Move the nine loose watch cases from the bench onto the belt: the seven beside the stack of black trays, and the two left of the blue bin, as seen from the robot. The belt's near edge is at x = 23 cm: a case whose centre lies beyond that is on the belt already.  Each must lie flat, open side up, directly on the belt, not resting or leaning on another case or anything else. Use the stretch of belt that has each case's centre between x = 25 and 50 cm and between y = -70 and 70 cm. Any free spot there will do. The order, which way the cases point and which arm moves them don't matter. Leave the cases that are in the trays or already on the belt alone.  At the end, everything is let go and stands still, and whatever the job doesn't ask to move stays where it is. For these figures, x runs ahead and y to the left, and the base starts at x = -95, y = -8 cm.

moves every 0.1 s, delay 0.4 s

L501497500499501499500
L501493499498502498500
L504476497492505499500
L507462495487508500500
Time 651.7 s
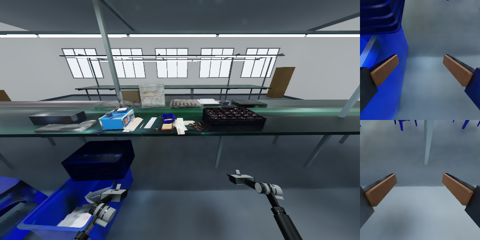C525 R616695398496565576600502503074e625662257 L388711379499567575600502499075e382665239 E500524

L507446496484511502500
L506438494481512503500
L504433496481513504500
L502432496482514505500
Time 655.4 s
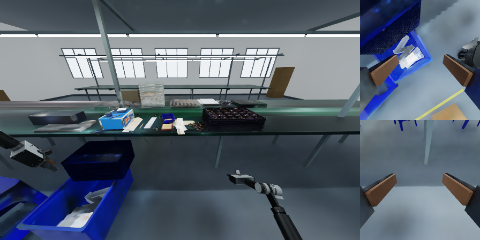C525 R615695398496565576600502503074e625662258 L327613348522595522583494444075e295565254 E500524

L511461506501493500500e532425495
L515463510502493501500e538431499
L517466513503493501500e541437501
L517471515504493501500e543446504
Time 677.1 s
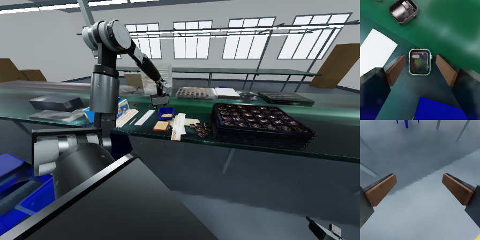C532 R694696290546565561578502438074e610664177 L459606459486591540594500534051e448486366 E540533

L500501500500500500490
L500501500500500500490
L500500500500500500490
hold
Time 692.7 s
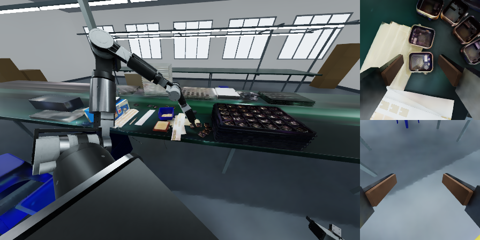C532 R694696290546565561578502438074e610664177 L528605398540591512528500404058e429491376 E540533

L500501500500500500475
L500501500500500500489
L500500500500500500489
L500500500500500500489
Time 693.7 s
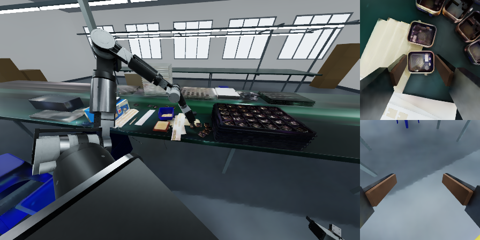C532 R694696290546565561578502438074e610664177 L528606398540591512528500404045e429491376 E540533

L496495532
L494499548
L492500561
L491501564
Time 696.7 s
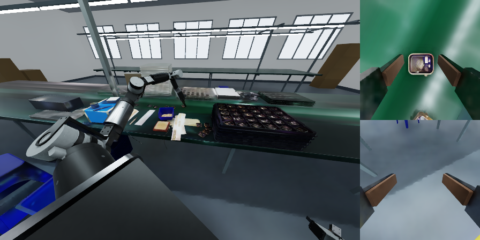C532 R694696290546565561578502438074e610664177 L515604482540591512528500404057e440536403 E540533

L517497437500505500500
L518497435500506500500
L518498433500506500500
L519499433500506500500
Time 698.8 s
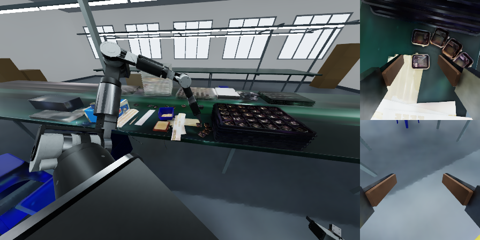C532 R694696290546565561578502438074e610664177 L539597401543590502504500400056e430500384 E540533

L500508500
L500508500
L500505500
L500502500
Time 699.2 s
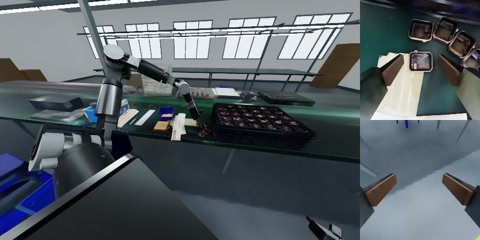C532 R694696290546565561578502438074e610664177 L539604401543590501503500400056e432502386 E540533

L500501500500500500476
L500501500500500500476
L500501500500500500489
L500501500500500500489
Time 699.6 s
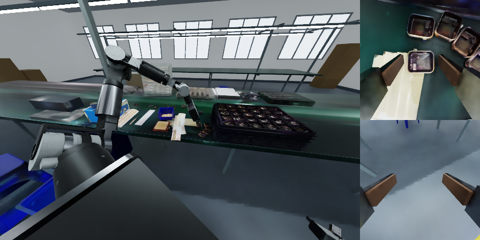C532 R694696290546565561578502438074e610664177 L539606401543590501503500400056e433502386 E540533

L500501500500500501489
hold
hold
hold
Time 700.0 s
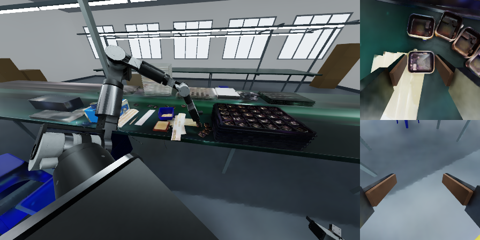C532 R694696290546565561578502438074e610664177 L539607401543590501503500400045e433502386 E540533

hold
L499496500
L499492500
L501485501
L501479503
L499486516500498499490
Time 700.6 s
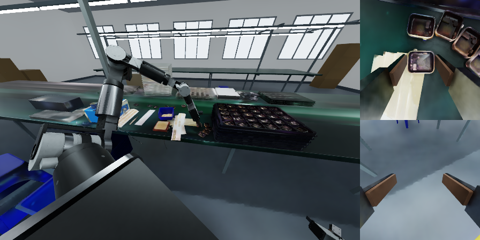C532 R694696290546565561578502438074e610664177 L539606401542591501504500400045e433502386 E540533

L498495527500496499490
L496499544500493500490
L495500557500491500490
L495501561500490500490
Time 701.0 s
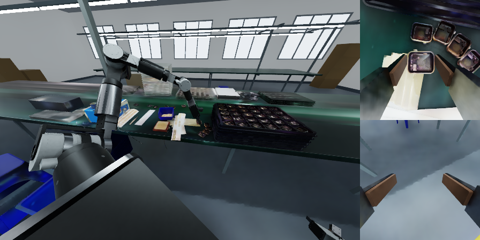C532 R694696290546565561578502438074e610664177 L539600403542591502504500400045e431502386 E540533

L495501563500490500490
L495502564500490500490
L495501564500490500490
L495501562500490500490
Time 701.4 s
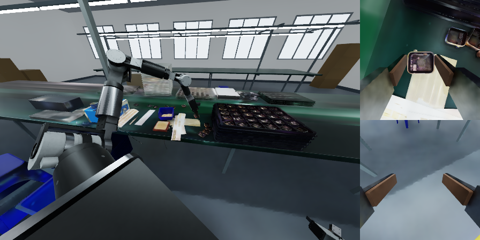C532 R694696290546565561578502438074e610664177 L537599423542591507516500401045e431507389 E540533

L495502563501490500490
L495503559501491500490
L496503554500492500490
L498507537500494500490
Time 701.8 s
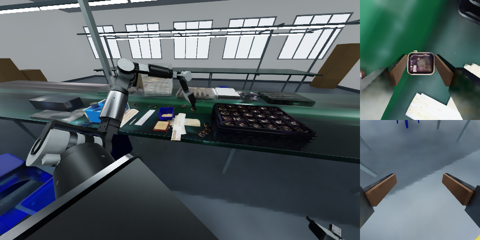C532 R694696290546565561578502438074e610664177 L535599452540591513531500405044e437516394 E540533

L500513521500497499490
L500515509
L500517501
L500512500
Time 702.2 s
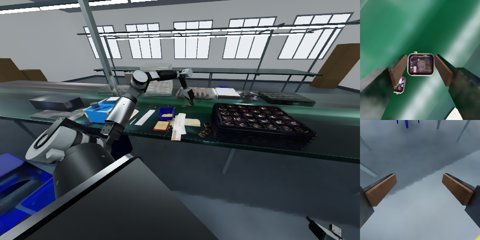C532 R694696290546565561578502438074e610664177 L532599476538591519544500410044e449529398 E540533

L499506500
L500502500500500500514
L500501500500500500512
hold
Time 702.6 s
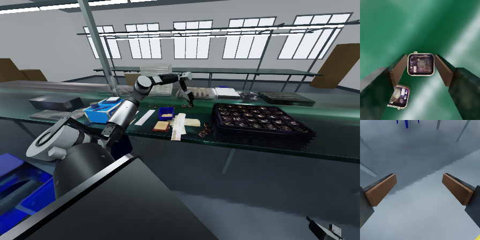C532 R694696290546565561578502438074e610664177 L533605479539590519545500411044e452535399 E540533

hold
hold
hold
L500496501
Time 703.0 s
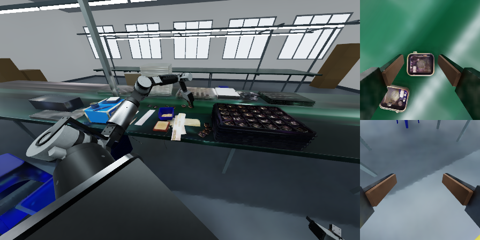C532 R694696290546565561578502438074e610664177 L533607479538590519545500411057e452535399 E540533

L500493501
L501483498
L501473497
L502478485500498501500
L503486472500497501500
L502492455500497501500
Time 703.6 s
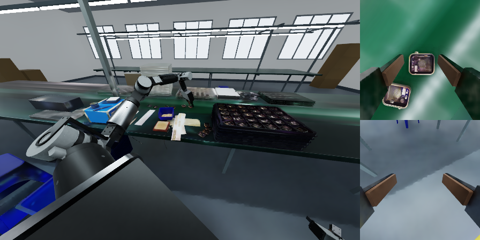C532 R694696290546565561578502438074e610664177 L532604479538590519545500411057e452534399 E540533

L503497442499495502500
L503497436499495502500
L503497436499495502500
L503498436499495502500
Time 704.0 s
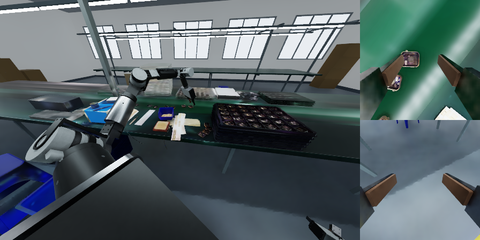C532 R694696290546565561578502438074e610664177 L533597472537591520547500412057e449525396 E540533

L504499436499495502500
L504498437499495502500
L504499436499495502500
L504500436499495503500
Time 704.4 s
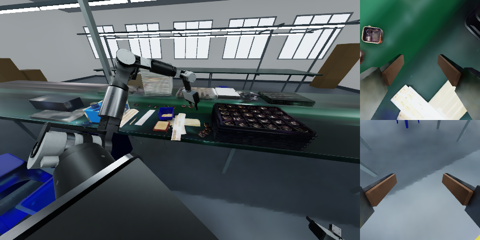C532 R694696290546565561578502438074e610664177 L535596442532592521556499417056e442504385 E540533

L505499435499495502500e521472450
L504499436499495502500e518476450
L504499437499495502500
L504500446499496502500
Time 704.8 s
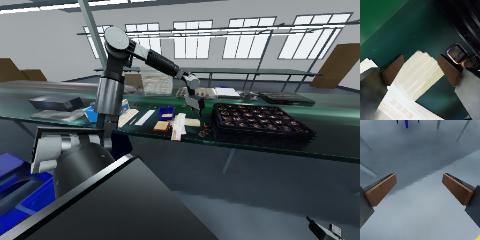C532 R694696290546565561578502438074e610664177 L537596414528594522563499422056e447489369 E540533

L503500453500496502500
L502500471
L501499487e497500501
L500500495e495502508
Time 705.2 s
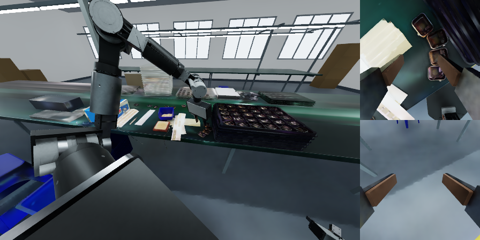C532 R694696290546565561578502438074e610664177 L539596386523595522569499428056e454480350 E540533

hold
hold
hold
L500504500
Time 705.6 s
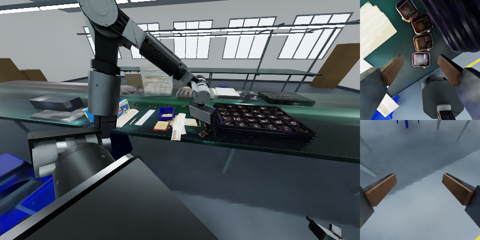C532 R694696290546565561578502438074e610664177 L539596376521595523571501430056e456478342 E540533

L500509500499499500500
L500517500
L499524500
L499519499
L499512499
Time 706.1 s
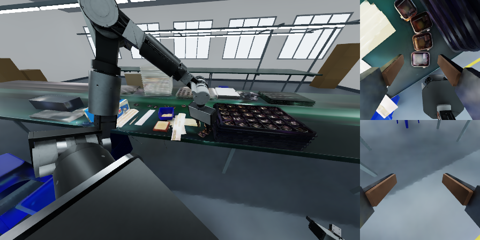C532 R694696290546565561578502438074e610664177 L540596376522595522571500430056e456478343 E540533

L500508500
L500507500
L499505500
L499502500
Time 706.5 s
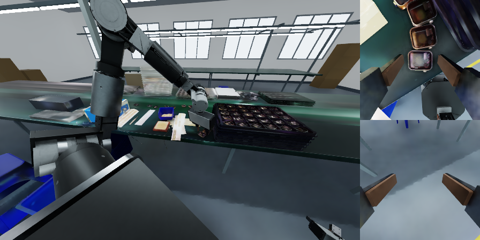C532 R694696290546565561578502438074e610664177 L540605375522595522572500430056e460480343 E540533

L500501500500499500476
L500501500500499500476
L500501500500500500489
L500501500500500500489
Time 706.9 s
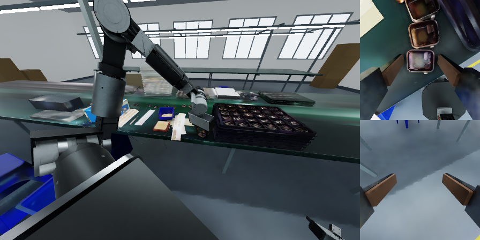C532 R694696290546565561578502438074e610664177 L539607375521595522572500430056e462481343 E540533

L500501500500500500489
hold
L500496500
L500491500
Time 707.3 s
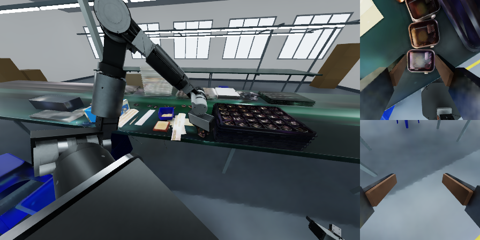C532 R694696290546565561578502438074e610664177 L539607375521595522572500431045e462481343 E540533

L500484502
L499479503
L494487517
L489496531
L483499546
L479500558
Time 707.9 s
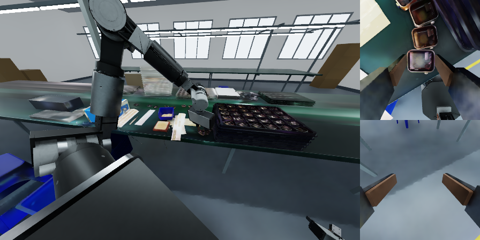C532 R694696290546565561578502438074e610664177 L539602376521595522572500431045e459480344 E540533

L477501561
L476501562
L476501562
L476502562
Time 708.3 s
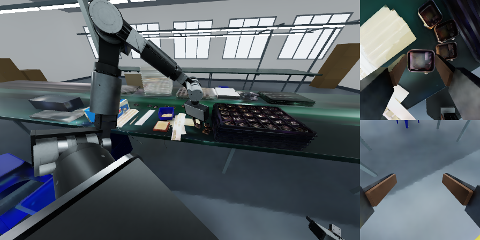C532 R694696290546565561578502438074e610664177 L534599389521595522572500430045e453480352 E540533

L477502562
L476501563e484523529
L476501563e487525527
L477501563
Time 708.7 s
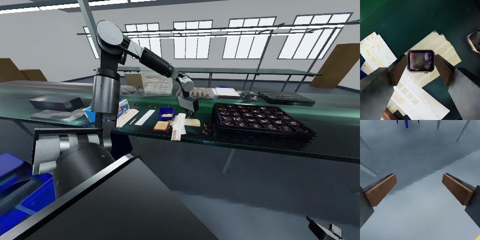C532 R694696290546565561578502438074e610664177 L523599420521595522572500430045e441489370 E540533

L478502560
L479503556
L485506541
L491511525
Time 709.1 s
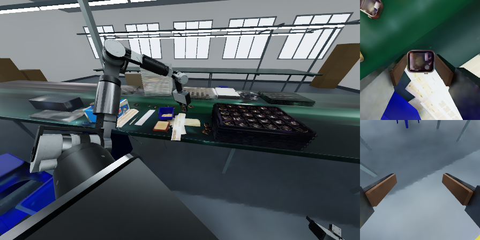C532 R694696290546565561578502438074e610664177 L512599447521595522572500430045e434499383 E540533

L496515512
L499518503
L499512500
L499506500
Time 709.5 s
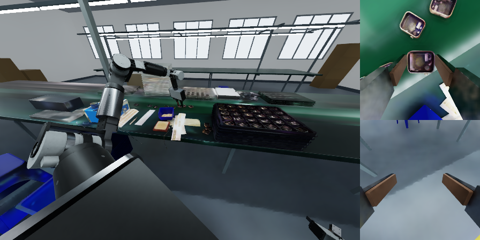C532 R694696290546565561578502438074e610664177 L505600467521595522572500431045e432510392 E540533

L500503500500500500514
L500501500500500500512
L500501500
L501501500
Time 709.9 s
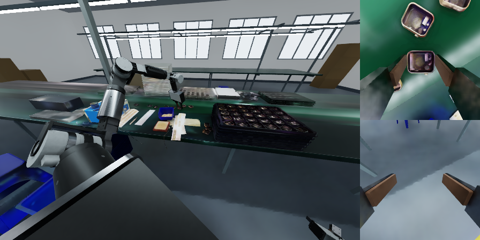C532 R694696290546565561578502438074e610664177 L504606470521595522572500431045e433513394 E540533

L500500500
hold
hold
L500496500
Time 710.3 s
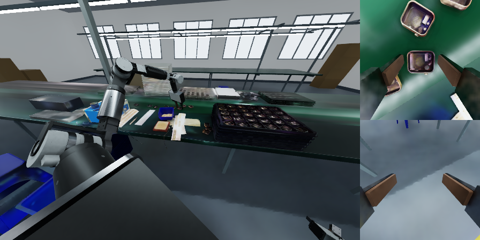C532 R694696290546565561578502438074e610664177 L504607470522595522572500430057e433514394 E540533

L500492500
L502481498
L503471496
L510477483502503499505
L516486469502505499505
L523493453501506499500
L529498443502508498500
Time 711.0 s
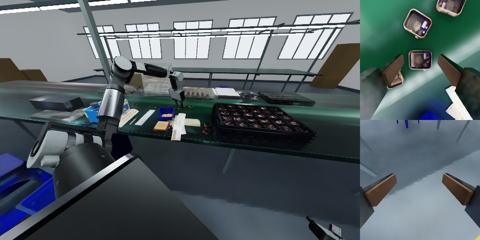C532 R694696290546565561578502438074e610664177 L504601469521595522572500431057e432511393 E540533

L530499439502509498500
L530499439502509499500
L530499439502509499500e515476473
L530499438501508498500
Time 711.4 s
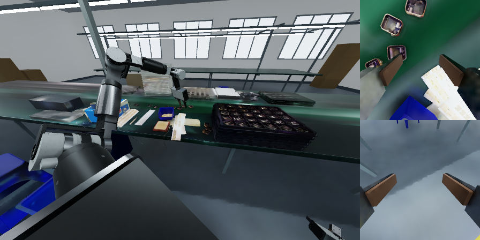C532 R694696290546565561578502438074e610664177 L513596453525594522567500425061e431502386 E540533

L530500438501508498500
L530500440502509498500
L530500440502509498500
L530499439501508499500
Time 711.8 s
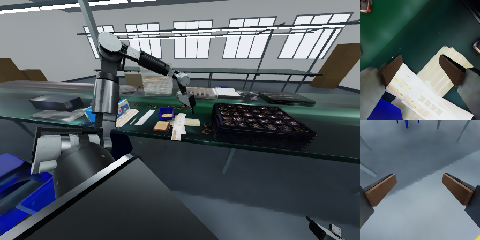C532 R694696290546565561578502438074e610664177 L526596426530593521556500417061e435492376 E540533

L526500446501507499500
L523500453501507498500e520490472
L514500470501504499500
L507500486501502500500
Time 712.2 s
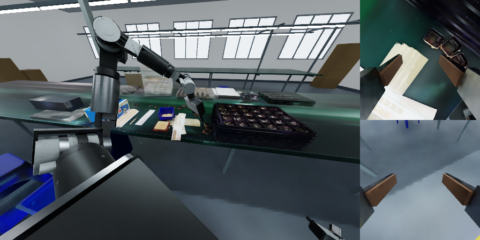C532 R694696290546565561578502438074e610664177 L540596399536591518545500411061e443485365 E540533

L503500495
hold
hold
hold
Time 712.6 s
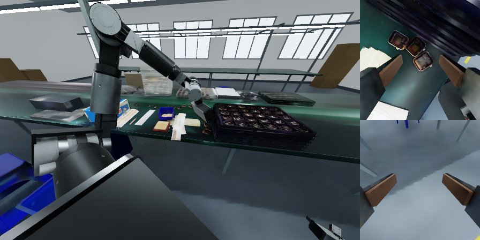C532 R694696290546565561578502438074e610664177 L547596383539591517539500408061e450481355 E540533

L500504500
L500508500
L499517500
L499524500
L499519500
L499512500
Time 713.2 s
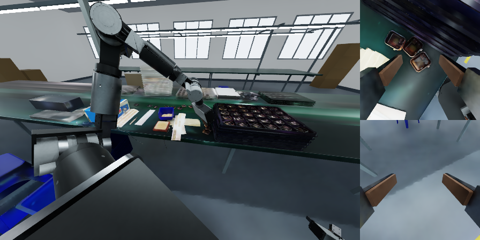C532 R694696290546565561578502438074e610664177 L548597382539590516538500407061e451482354 E540533

L500508500
L500507500
L500505500
L499502500
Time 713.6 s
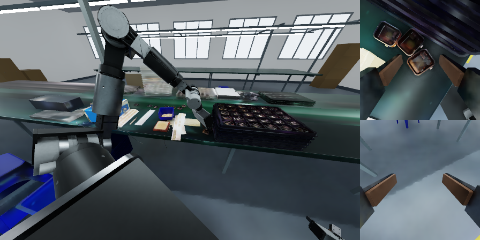C532 R694696290546565561578502438074e610664177 L548604382539590516538500407061e456483354 E540533

L499501500499500500464
L500501500499500500465
L500501500500500500476e504499494
L500500500501500500476e504498493
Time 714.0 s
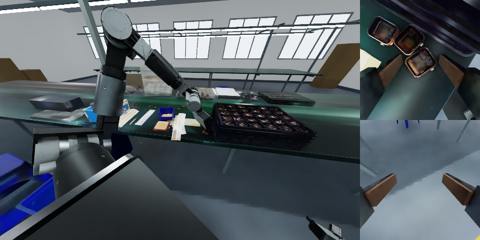C532 R694696290546565561578502438074e610664177 L548607382539591516538500407061e458484354 E540533

L500500500500500500476
hold
hold
hold
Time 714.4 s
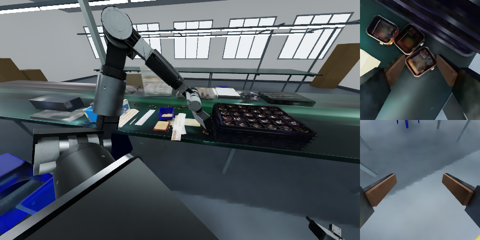C532 R694696290546565561578502438074e610664177 L548607382539591516538500408051e458483353 E540533

hold
hold
hold
L500496500
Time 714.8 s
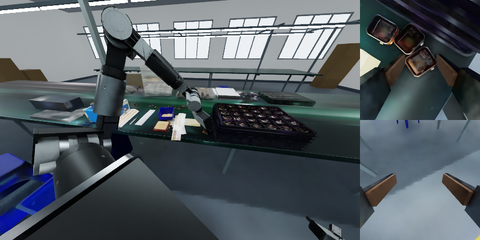C532 R694696290546565561578502438074e610664177 L548607382539591516538500408051e458484354 E540533

L500491500
L500484502
L499479504
L495486519
L490495534
L484500549
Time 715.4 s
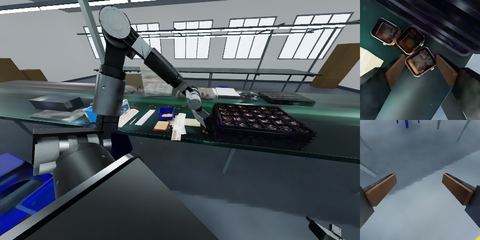C532 R694696290546565561578502438074e610664177 L548605382539591516538500408051e456483354 E540533

L481500561e477518537
L480501564e476521537
L479501564
L478501565
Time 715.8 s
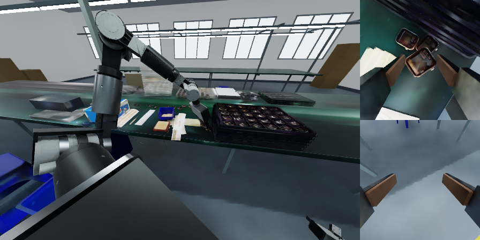C532 R694696290546565561578502438074e610664177 L545599393539591516538500407051e448485362 E540533

L480501564
L480500565
L479501566
L480502563
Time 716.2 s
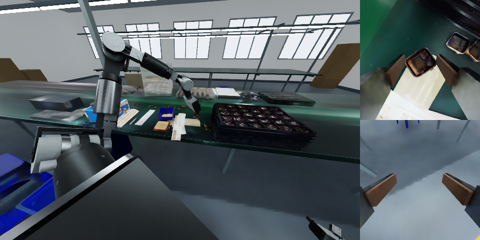C532 R694696290546565561578502438074e610664177 L536599421539591516538500407051e438495378 E540533

L482501560
L487506542
L491511528
L495515513
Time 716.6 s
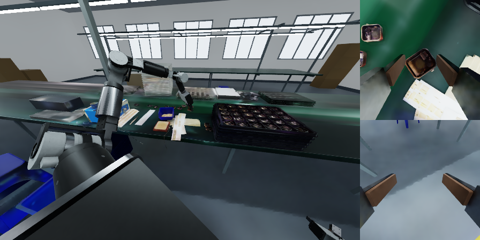C532 R694696290546565561578502438074e610664177 L526599449539591516538500407051e431508391 E540533

L499518503
L500513500
L500507500
L499503500500500500514
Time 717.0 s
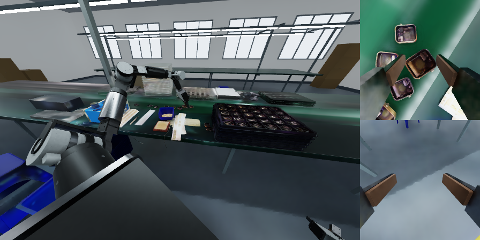C532 R694696290546565561578502438074e610664177 L521602466539591516538500407051e432518397 E540533

L499502500500500500512
L500501500500500500505
hold
hold
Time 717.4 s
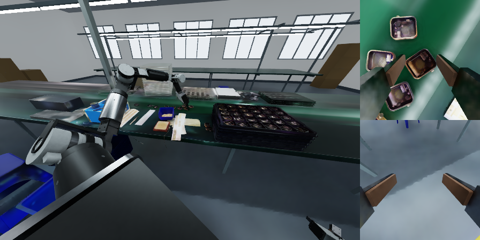C532 R694696290546565561578502438074e610664177 L521606466539591516538500407054e432520398 E540533

hold
L500496500
L500493500
L501483500
L501474499
L507476487501507500500
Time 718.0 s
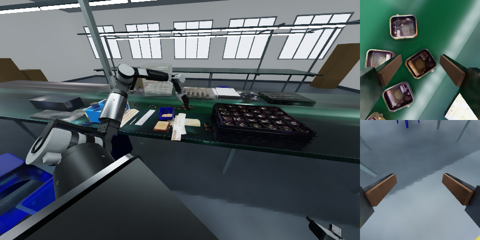C532 R694696290546565561578502438074e610664177 L521606466539591516538500407063e432520398 E540533

L513482476501513499500
L520492462501520498500
L526498450500526497500
L528500445499528497500
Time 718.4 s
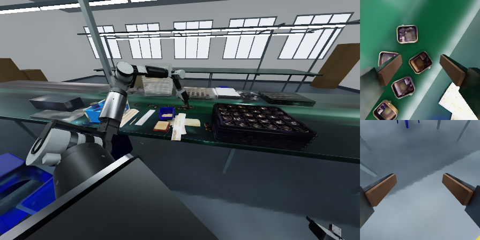C532 R694696290546565561578502438074e610664177 L521600466539591516538500407063e432518397 E540533

L528500443500529497500
L528500443500530497500
L528501444499530497500
L529501443498529497500
